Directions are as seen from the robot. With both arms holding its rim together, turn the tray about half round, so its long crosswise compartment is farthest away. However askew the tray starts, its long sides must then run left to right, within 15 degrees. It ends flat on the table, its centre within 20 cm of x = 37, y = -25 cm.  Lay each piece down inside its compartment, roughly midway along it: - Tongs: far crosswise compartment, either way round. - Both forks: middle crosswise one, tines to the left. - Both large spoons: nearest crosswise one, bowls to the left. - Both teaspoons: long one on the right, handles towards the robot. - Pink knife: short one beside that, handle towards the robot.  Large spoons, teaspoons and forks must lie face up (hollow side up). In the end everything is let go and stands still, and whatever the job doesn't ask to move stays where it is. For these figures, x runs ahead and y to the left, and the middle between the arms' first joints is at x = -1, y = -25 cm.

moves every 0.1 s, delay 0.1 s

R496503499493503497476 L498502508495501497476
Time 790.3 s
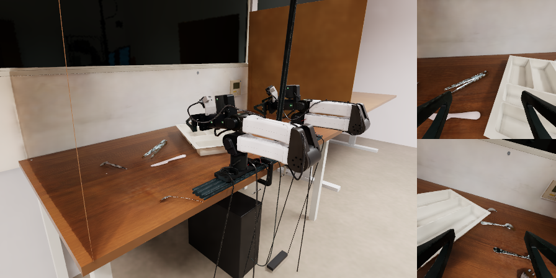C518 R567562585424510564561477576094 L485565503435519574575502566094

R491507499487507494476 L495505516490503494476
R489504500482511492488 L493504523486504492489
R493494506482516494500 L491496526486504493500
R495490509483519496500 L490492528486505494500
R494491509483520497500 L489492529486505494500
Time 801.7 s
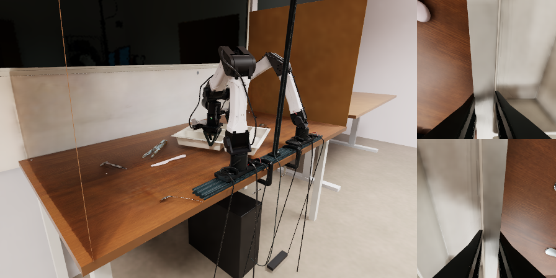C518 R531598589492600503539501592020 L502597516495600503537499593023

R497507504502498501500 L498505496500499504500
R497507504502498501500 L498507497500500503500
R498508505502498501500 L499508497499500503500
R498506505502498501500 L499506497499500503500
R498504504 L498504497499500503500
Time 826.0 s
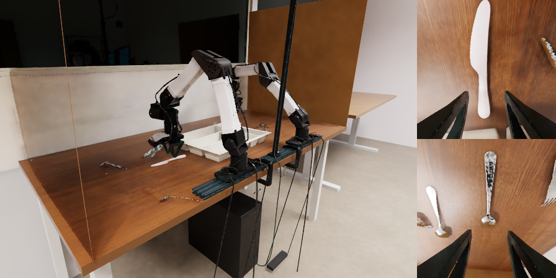C518 R540586635510598514420499560049 L459602497499600501434499575049

L508515496
L508513496
L508513496
L508514496
L509513496
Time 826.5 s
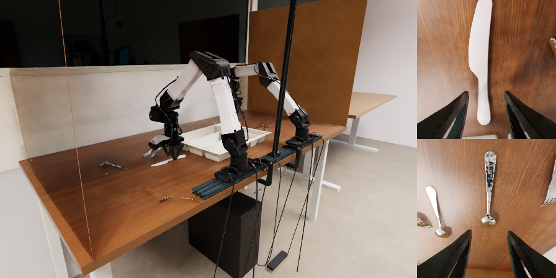C518 R540586635510598514420499560049 L458605498499600501434499575049

L510514495
L509514496
L509512496
L500500500500500500500
hold
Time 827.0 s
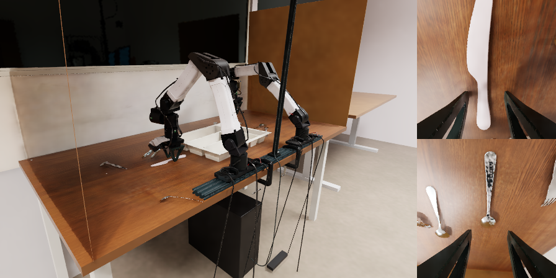C518 R540586635510598514420499560049 L458606498499600501434499575049

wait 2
L500501500500500500460
L500501500500500500460
L500500500500500500472
L500500500500500500486
L500500500500500500486
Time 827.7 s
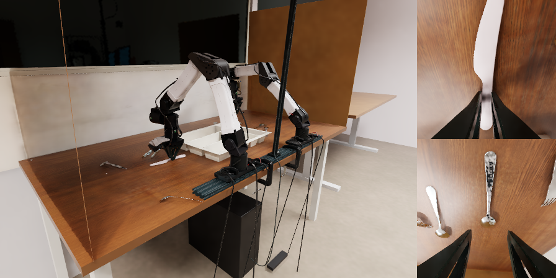C518 R540586635510598514420499560049 L458606498499600501434499575014

L500500500500500500486
L500485500
L500471500
L504453505501503502490
L506438511503506505490
L513443520504511506490
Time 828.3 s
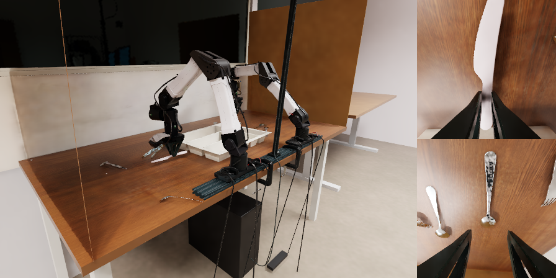C518 R540586635510598514420499560049 L461599496504600498434504575014

L521457528504516506490
L528472526502517503490
L532481525501519502490
L532484526502520503490
L529486523503518503490
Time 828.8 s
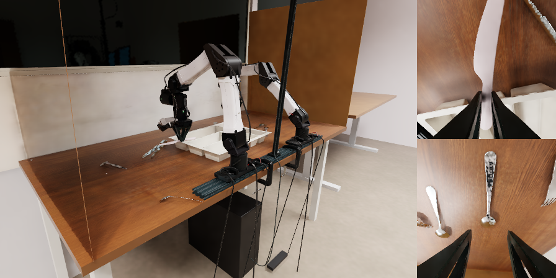C518 R540586635510598514420499560049 L470587506502600499449502586014

L531489521502518502490
L535492520501519502490
L534494518501518501490
L535495517500518501490
L537496517500519501490
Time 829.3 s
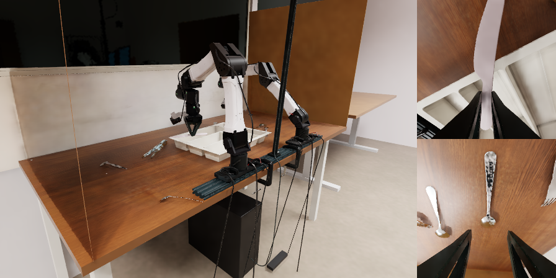C518 R540586635510598514420499560049 L481584516500600501470499595014

L535496515500518501490
L534496515500518501490
L535496517500519501490
L532496516500518501490
L532496519500518501490
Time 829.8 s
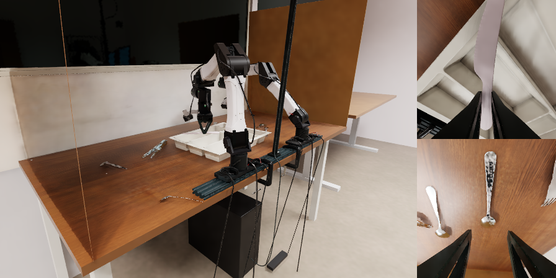C518 R540586635510598514420499560049 L495584524501600501492499600014

L533496522500519501490
L530498520500518501490
L531498519499518501490
L532498521499519501490
L530498520500518501490
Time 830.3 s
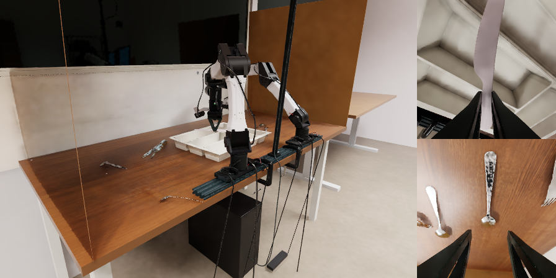C518 R540586635510598514420499560049 L508583532501600501514499599014

L531498520500519501490
L533497521500520501490
L531497519500519501490
L532498519499519501490
L533498520499520501490
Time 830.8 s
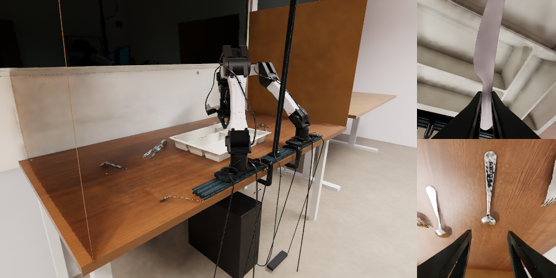C518 R540586635510598514420499560049 L521583541501600500536499593014

L531498520500519501490
L532500519500519501490
L533502520500520501490
L531503519500519501490
L525517513499516501490
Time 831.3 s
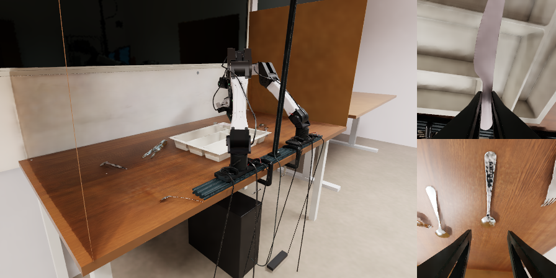C518 R540586635510598514420499560049 L533583551501600500556500583014

L519528509500513501490
L515534507500511501490
L511526500498509501490
L507527492496506501490
L505526493497505501490
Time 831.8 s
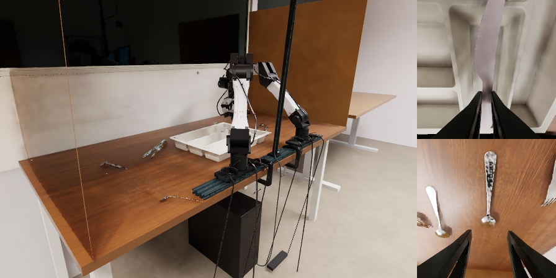C518 R540586635510598514420499560049 L539592556501600501565499576014

L504527492497504501490
L504525490497504501490
L504525488496504501490
L504526486494504501490
L505526485493504500490
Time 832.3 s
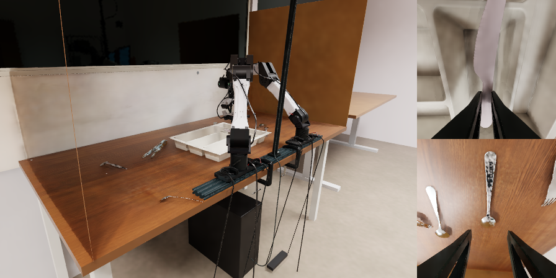C518 R540586635510598514420499560049 L539596558500600505565497576014

L505528485493504500490
L505530484493504500490
L505532483493504500490
L505530483492504500490
L505528482492504499490
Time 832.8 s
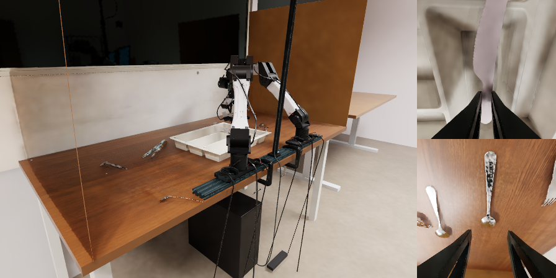C518 R540586635510598514420499560049 L538598559499600506565496576014

L506526482492504499490
L506524482492504499490
L506523482492503499490
L506523482492503499490
L506523482492503499490
L506523482492503499490
L506523482492503499490
R503515502500501500491 L506522482492503499514
R505529505500503500491 L506522482492504499511
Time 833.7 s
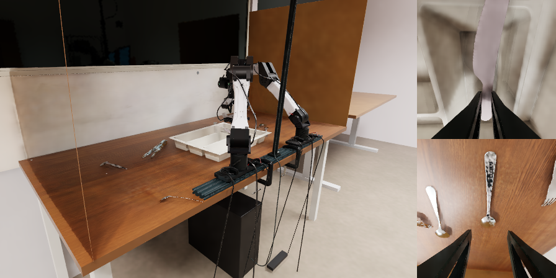C518 R539587635509598515420499560047 L538600559499600506565496576015

R510538505498504499494 L506521482492503499509
R510525505499504499500 L505508491497503499500
R508528503499503499500 L504496500
R505533503 L504496500
R504527500 L503496500
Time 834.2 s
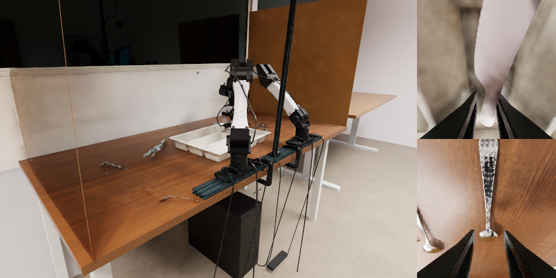C518 R541600637509598515421498562040 L539606554499600498566502575025

R506520499 L503490501
R504511500 L504483501
R502507502 L504469504
R503507501 L504455508
R503506501 L503454517507501500500
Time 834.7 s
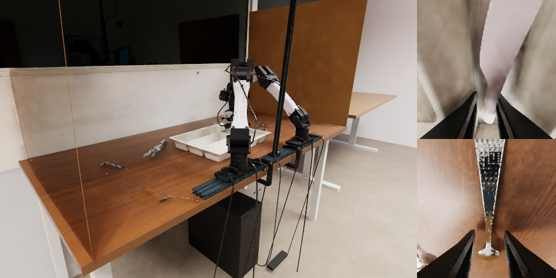C518 R542607637510598514422499562040 L539604551500600493567506574025

R503504501 L502453517509501500500
R502502501 L502454511508501500500
R502501501 L501452510508501500500
R502501501 L501458512510500500500
L501461512510500500500
